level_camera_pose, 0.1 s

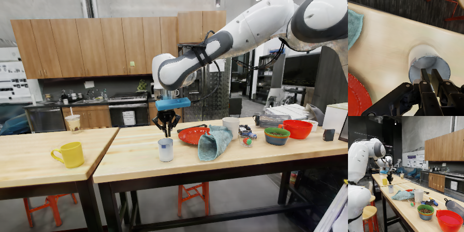R -45 287 680, 1 100 0, -94 1 -34, 12. Camera 421, -1 28 96, 100 5 0
R489572420501600500406501466012

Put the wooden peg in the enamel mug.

R486571421500600500406500467000
